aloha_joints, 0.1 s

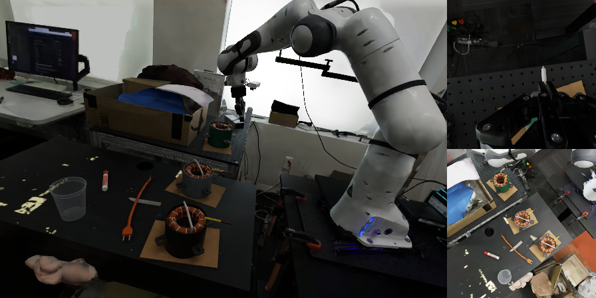R joints -26 44 -28 -82 9 105 -45, 410 -493 234, -33 10 -94, 18 98 4, 6. Camera 406 577 572, 6 -90 -44, -98 -14 16
[-0.452, 0.765, -0.485, -1.429, 0.161, 1.835, -0.777, 0.07]

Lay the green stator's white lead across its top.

[-0.460, 0.843, -0.503, -1.310, 0.235, 1.751, -0.538, 0.01]
